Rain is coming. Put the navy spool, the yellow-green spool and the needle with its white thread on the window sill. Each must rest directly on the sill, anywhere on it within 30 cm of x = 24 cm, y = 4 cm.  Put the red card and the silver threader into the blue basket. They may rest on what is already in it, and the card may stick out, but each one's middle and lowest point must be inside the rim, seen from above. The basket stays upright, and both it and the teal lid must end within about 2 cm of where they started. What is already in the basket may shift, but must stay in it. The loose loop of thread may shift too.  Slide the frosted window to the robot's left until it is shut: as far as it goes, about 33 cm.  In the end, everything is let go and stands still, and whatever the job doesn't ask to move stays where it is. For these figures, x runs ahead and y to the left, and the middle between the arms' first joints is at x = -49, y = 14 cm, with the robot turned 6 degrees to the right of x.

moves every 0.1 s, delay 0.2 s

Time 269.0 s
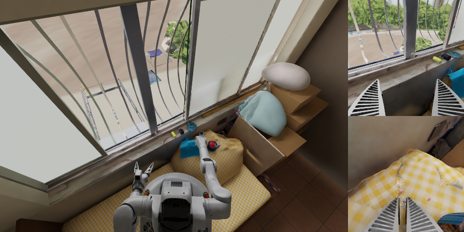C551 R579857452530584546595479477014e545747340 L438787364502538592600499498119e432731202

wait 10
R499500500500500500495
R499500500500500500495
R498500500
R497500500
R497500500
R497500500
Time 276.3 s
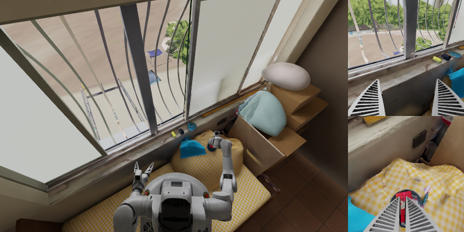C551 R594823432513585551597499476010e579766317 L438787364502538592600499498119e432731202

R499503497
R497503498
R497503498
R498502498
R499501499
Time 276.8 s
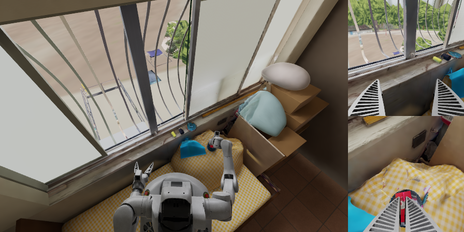C551 R594823432513585551597499476010e581765317 L438787364502538592600499498119e432731202

hold
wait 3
R499507495
R498513491
R498511493
R499509495e514501489
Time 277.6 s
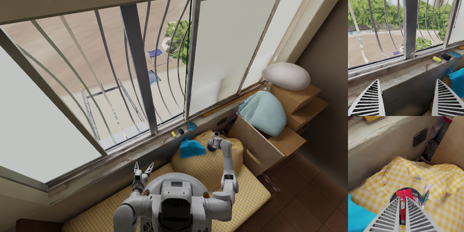C551 R593825431513585551597499476010e581766315 L438787364502538592600499498119e432731202

R499508497e517499490
R506506497
R502504498
R499504499
R500505500e510497496
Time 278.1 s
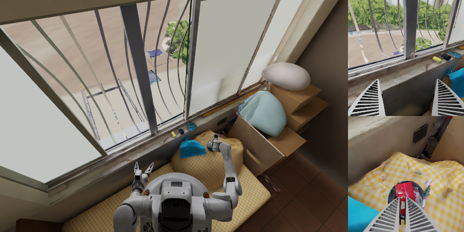C551 R593829428513585550597499476010e585767311 L438787364502538592600499498119e432731202

R500503501e512496496
R505502502
R503502503
R501502503
R501500502
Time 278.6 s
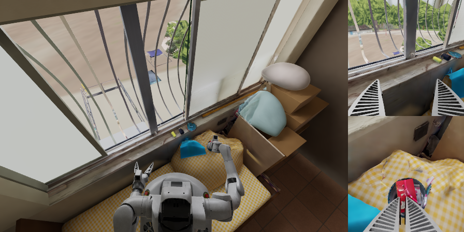C551 R592832427513585550597499477010e588767309 L438787364502538592600499498119e432731202

R501499502e505498499
R501499502501501500508
R502497503501501500508
R500496503501501501505
R501497502
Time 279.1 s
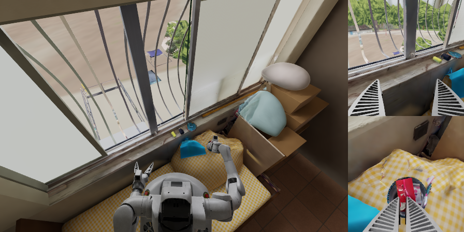C551 R592834427513586550597499476012e589766308 L438787364502538592600499498119e432731202

R501498501
R500499501
hold
hold
hold
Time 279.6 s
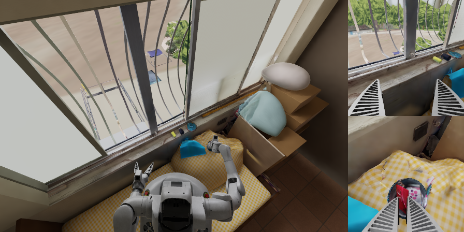C551 R592833428513585551597500476016e589766308 L438787364502538592600499498119e432731202

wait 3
R500495500
R500489500
R501486500
R500485501
R498477504500499499540e510489508
R497469506500499499540e539468509
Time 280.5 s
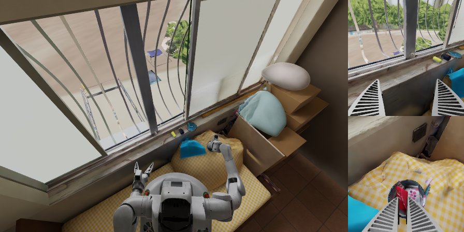C551 R593829427513585551597500475016e591765309 L438787364502538592600499498119e432731202

R502462511501500499540
R517455516502502497540
R514466515503502497536e527464510
R512478513504502498519
R504493505501500499506
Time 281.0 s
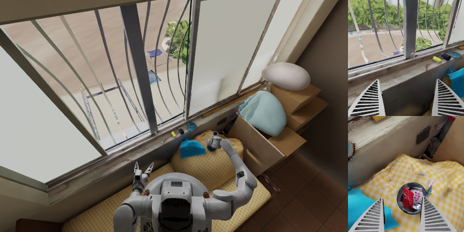C551 R589818428511586549597500477087e605751312 L438787364502538592600499498119e432731202

hold
hold
R498501499
hold
hold
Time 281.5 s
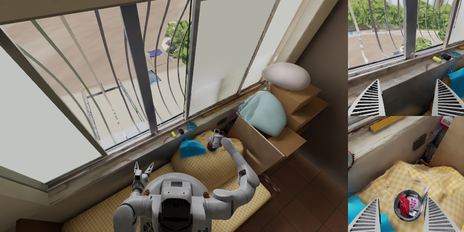C551 R591814431513585551597500475099e608747313 L438787364502538592600499498119e432731202

hold
hold
R489496509503499501509
R478493519506497501509
R471490525507496502505
R479492518505498502500
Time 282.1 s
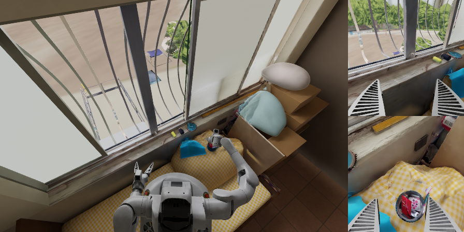C551 R589813433512584552597500477105e607748314 L438787364502538592600499498119e432731202

R480492519505498502509e497497507
R476492522506497501509e495497509
R474486529508497501505
R480489521506498502500
R479494519504499502505
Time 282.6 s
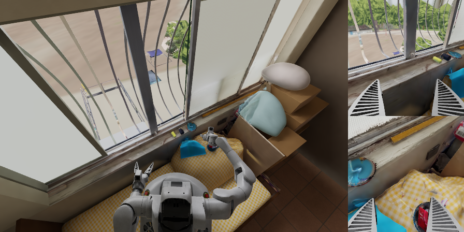C551 R578811441508580559598503483115e604748317 L438787364502538592600499498119e432731202

R476496524505498501505
R472495525505497502500
R472497524505498502500
R472498526505499501500
R475499521504499501500
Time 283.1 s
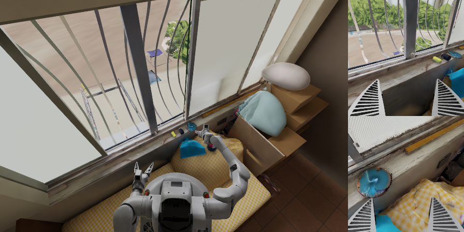C551 R566809453504575566599506488119e597750323 L438787364502538592600499498119e432731202

R475498522504499502500
R476499523504498502500
R476499522504498501500
R486498514
R487498511
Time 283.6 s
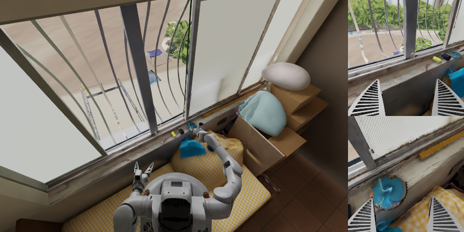C551 R554811464501571571599507492119e588751329 L438787364502538592600499498119e432731202

R489498512502500501500
R488498512
R491498511502499501500
R492498509
R494497508
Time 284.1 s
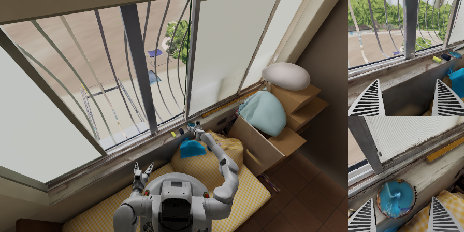C551 R549811469499569572599508493119e583751332 L438787364502538592600499498119e432731202

R494498507502500500500
R495497507
R495498506
R495498506502500501500
R497498505
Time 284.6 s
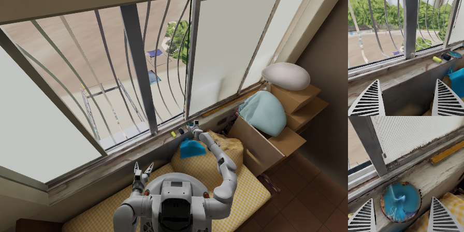C551 R546812471499568573599508494119e580751333 L438787364502538592600499498119e432731202

R499499503
hold
hold
R501499502
R501499502
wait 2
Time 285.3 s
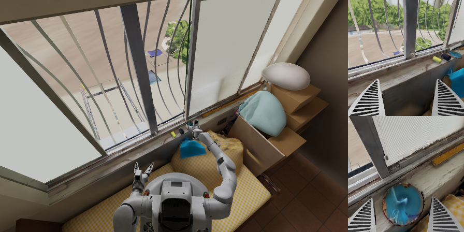C551 R545811473498567574599509494119e579751334 L438787364502538592600499498119e432731202

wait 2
R499511502
R499522505
R498517503
R498511502
R498510503
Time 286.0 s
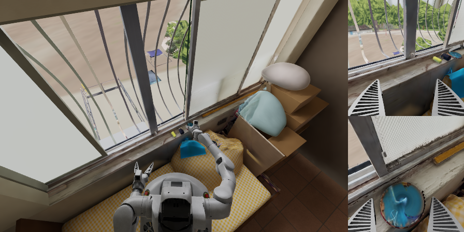C551 R545815474498567574599509494119e577751334 L438787364502538592600499498119e432731202

R499511503
R499509503
R499504502
hold
R499498501500500500495
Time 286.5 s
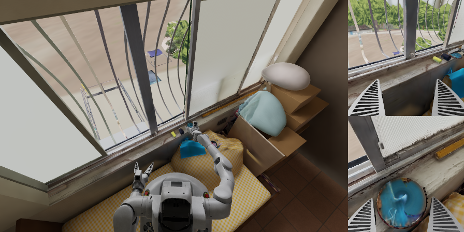C551 R544821475498567574599509494119e574752334 L438787364502538592600499498119e432731202

R499498501500500500495
R500498501500500500492
R500499501500500500492
R500499500500500500492
R499499500500500500492
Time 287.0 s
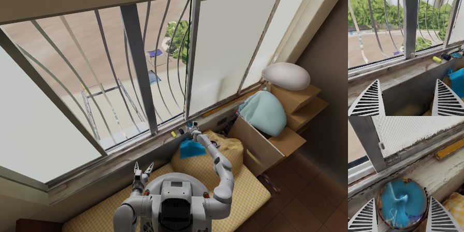C551 R544821476498567574599509494109e574752334 L438787364502538592600499498119e432731202

R500500500500500500492
R501500500500500500492
R500500500500500500495
R500500500500500500495
R500494500500500500506
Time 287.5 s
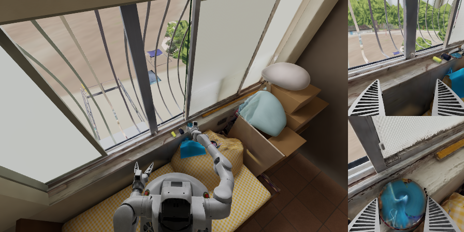C551 R544821476498567574599509494100e574752334 L438787364502538592600499498119e432731202

R500488500
R500483500
R501481501
R501488501
R501495501
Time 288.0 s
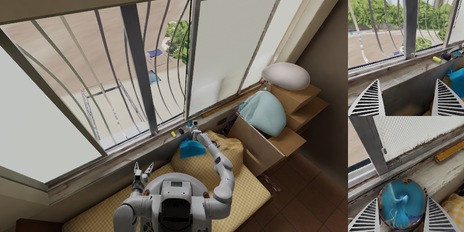C551 R544817475498567574599509494100e575751335 L438787364502538592600499498119e432731202

R501498501
R501498501
hold
hold
hold
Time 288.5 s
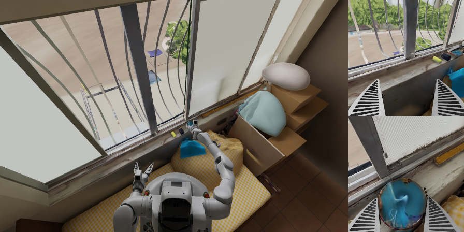C551 R544815476498567574599509494100e576750335 L438787364502538592600499498119e432731202

R515500497498500498500
R530500494497499495500
R533498495497499495500
R533498495497499495500
R534499494497498495500
R531499494497498496500
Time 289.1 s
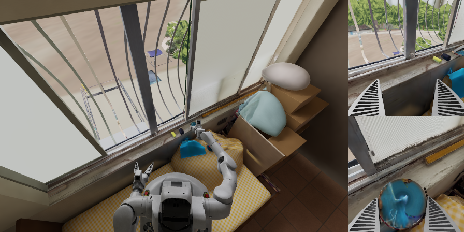C551 R554815473501570571600503495100e581748335 L438787364502538592600499498119e432731202

R532501493496499495500
R534502493496499494500e509495500
R531501494497499495500
R531506493496499495500
R534511493496498494500
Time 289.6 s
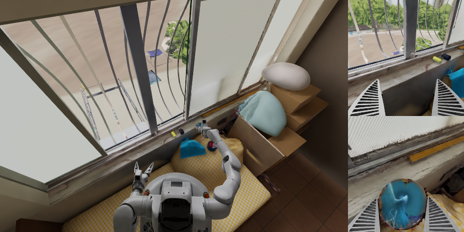C551 R569814470505574567600496497100e586745335 L438787364502538592600499498119e432731202

R526509495497498495500
R522515496498499497500
R522524495498499498500
R521532496498500498500
R516536497499500498500
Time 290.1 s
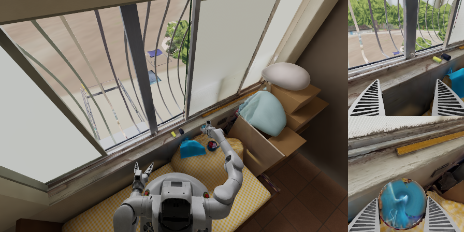C551 R582818467509577563599489500100e589743335 L438787364502538592600499498119e432731202

R507529497
R507530496499500498500
R509536496499499498500e483512500
R505532496
R502530494498500500500
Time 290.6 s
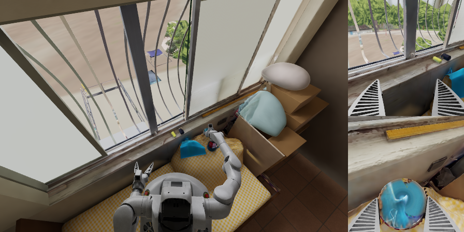C551 R590831466511578562599486499100e587745334 L438787364502538592600499498119e432731202

R503526497
R502524498499499499500
R500517499
R499513500
R499512499
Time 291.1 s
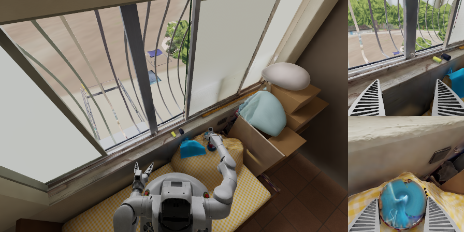C551 R594845464512579560599485500100e580749335 L438787364502538592600499498119e432731202

R499510499
R498509499
R498509498
R498508499
R499508498
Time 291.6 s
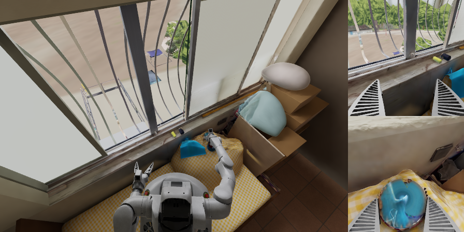C551 R594849464512579560599485500100e576750336 L438787364502538592600499498119e432731202

R498508498
R498508499
R498507498
R498503500
hold
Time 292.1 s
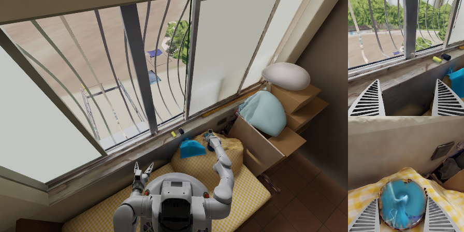C551 R594852463512579560599485500100e574750336 L438787364502538592600499498119e432731202

R499502500501499499520
R499501500501499499520
R500503499500500499513
R500503498
R498500501
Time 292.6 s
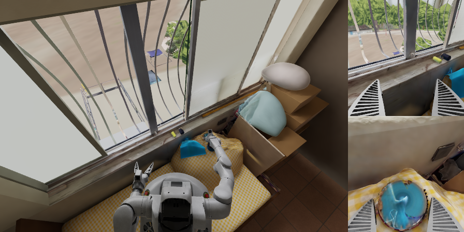C551 R594852463512579560599484500118e574751336 L438787364502538592600499498119e432731202

hold
hold
hold
hold
hold
